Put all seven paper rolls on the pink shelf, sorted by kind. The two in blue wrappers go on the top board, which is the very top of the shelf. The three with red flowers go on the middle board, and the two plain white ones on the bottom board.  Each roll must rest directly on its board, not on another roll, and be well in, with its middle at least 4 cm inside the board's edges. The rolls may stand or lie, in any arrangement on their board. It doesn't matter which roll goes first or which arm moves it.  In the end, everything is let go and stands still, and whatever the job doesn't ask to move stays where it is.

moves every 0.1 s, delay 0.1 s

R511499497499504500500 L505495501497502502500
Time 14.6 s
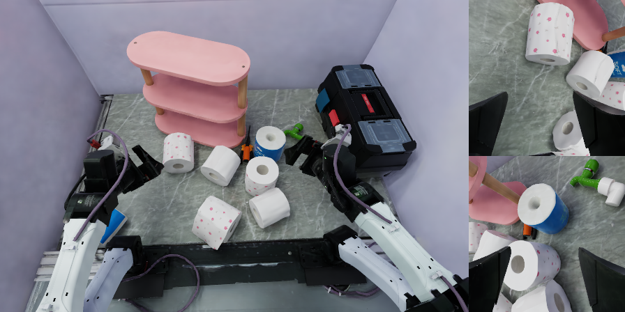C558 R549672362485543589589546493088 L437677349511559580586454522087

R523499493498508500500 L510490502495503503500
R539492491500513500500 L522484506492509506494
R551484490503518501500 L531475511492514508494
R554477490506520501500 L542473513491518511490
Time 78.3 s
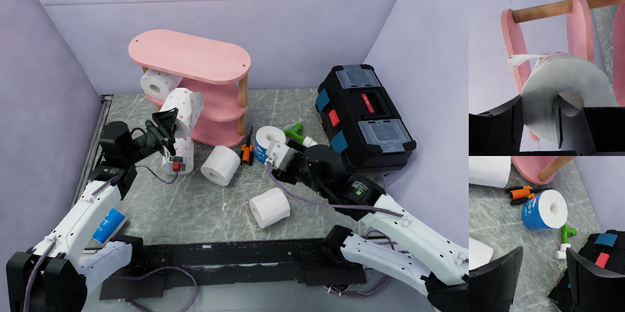C558 R534663353456545578547438562055 L463645375576510565483598505032

L505502494503502508490
L503501495501501504490
L502500496
L500498496
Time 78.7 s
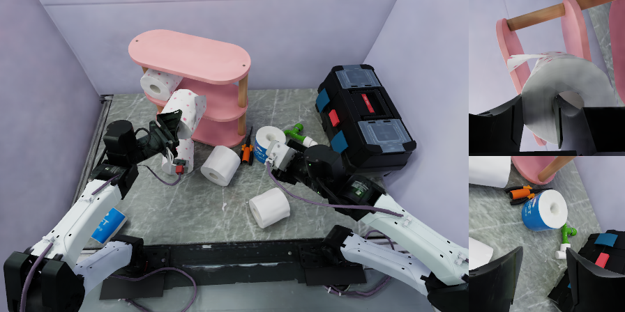C558 R534663353456545578547438562055 L464646375576515564475597507032

L499497497
L499496497
L499496497
L499496497
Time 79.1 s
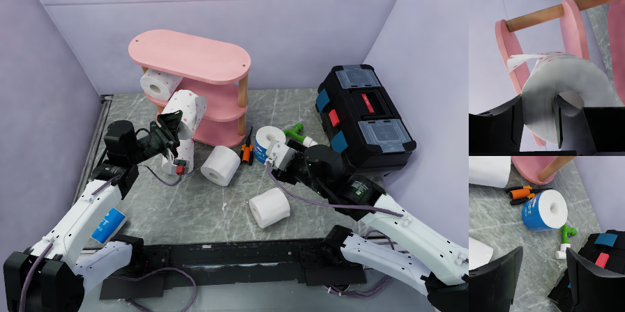C558 R534663353456545578547438562055 L465646374575515564475597507032

L499497498
hold
hold
hold
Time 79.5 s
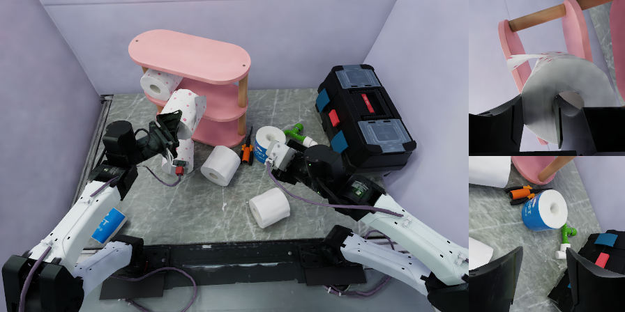C558 R534663353456545578547438562055 L464645374576515564475596508032

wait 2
L503494506504500502490
L505489512508499505490
L507490516508499505490
L508496518507499505490
L508500517504499503490
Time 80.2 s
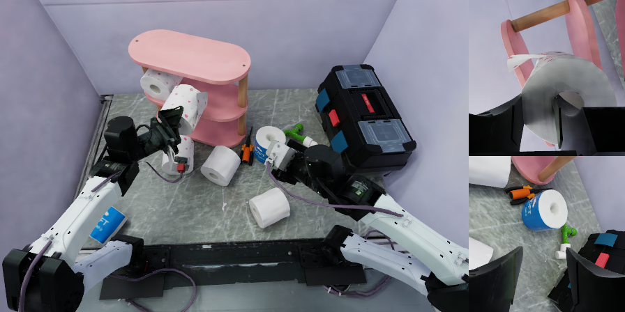C558 R534663353456545578547438562055 L466643376575515564471595512032

L508500517503499501490
L507498517
L506496517503499499490
L505495516503499499490
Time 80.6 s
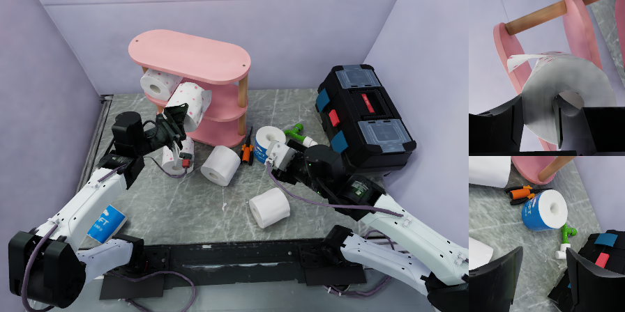C558 R534663353456545578547438562055 L468645381575517564469594512032

L506495516503499499490
L506495516503499499490
L507496516
L506497516
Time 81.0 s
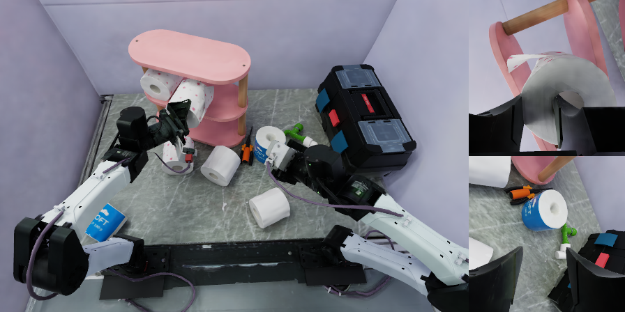C558 R534663353456545578547438562055 L470645385575517564469594512032

L506496516
L506495517
L506495518
L506495518
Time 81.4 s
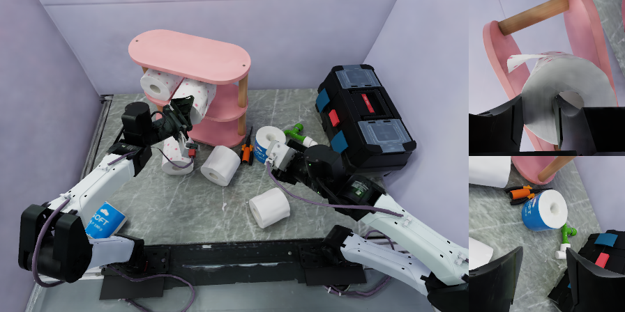C558 R534663353456545578547438562055 L471646389575517564469594512032

L506496518
L506496518
L506496518
L506497518502500499490
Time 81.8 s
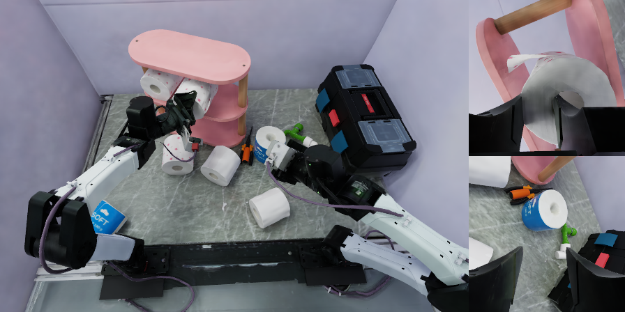C558 R534663353456545578547438562055 L473645394575517564469594512032

L506497518
L506498517
L507498516501500499490
L507497516
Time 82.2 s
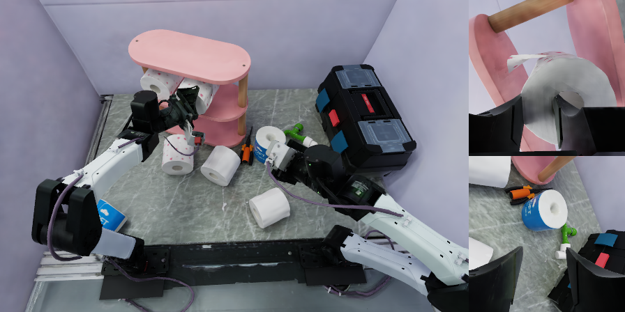C558 R534663353456545578547438562055 L474646399575517564469594512032

L508495517502500499490
L508498516
L507502515
L506510512500500500490
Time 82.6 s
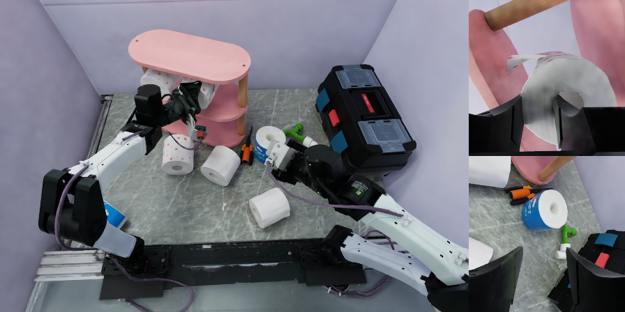C558 R534663353456545578547438562055 L476645404575516563469594513032

L504516509498499500490
L503512506
L502507504
L502503502
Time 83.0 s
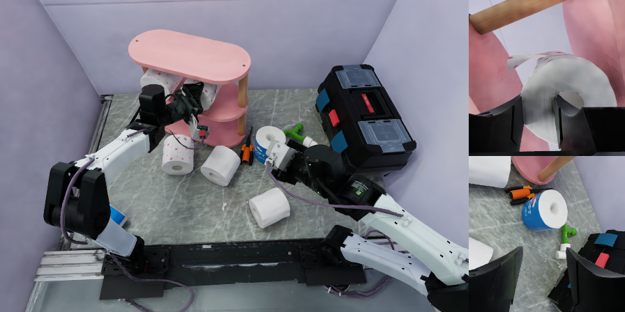C558 R534663353456545578547438562055 L477649406575519563468594510032

L501502502
L501503502
L501503502
L501503502
L500505501
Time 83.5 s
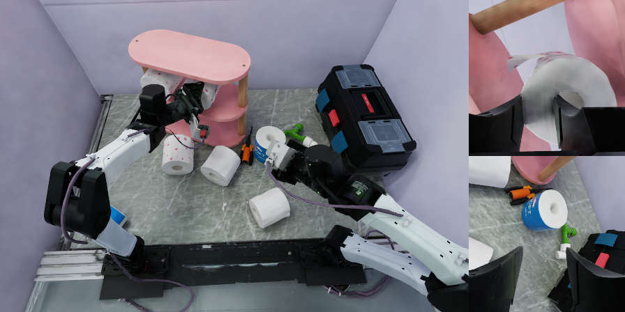C558 R534663353456545578547438562055 L477648406575517563468594512032

L500505501
L499505500
L499506499
L500506499
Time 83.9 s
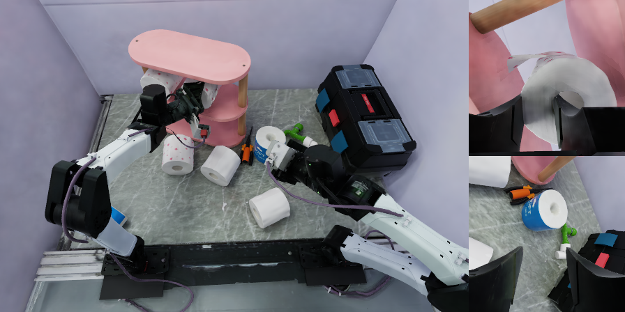C558 R534663353456545578547438562055 L478648407575517564468594513032

L500505499
L500504499
L500502499
hold
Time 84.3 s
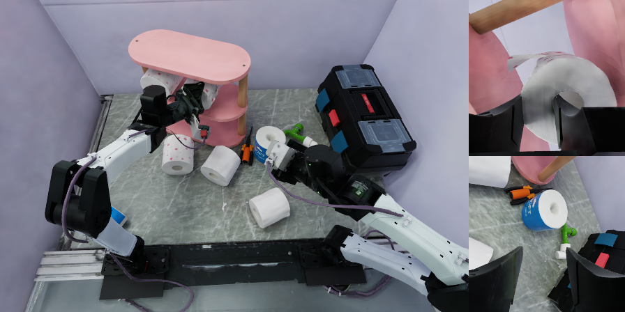C558 R534663353456545578547438562055 L477649407575517564469594511032

hold
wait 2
L499499499498502494490
L498498499496503489490
L496497500495503486490
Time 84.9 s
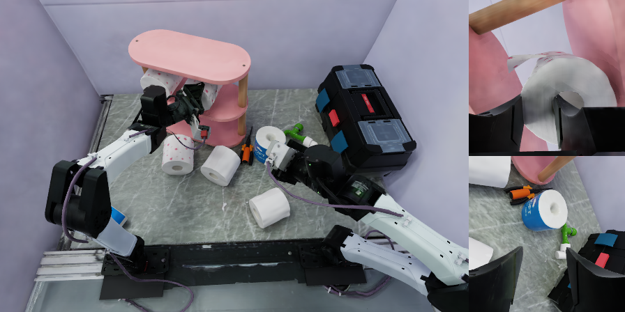C558 R534663353456545578547438562055 L478650406575517564470595510032

L494495501496503485490
L491494503496502486490
L490494503496502486490
L491494503496502487490
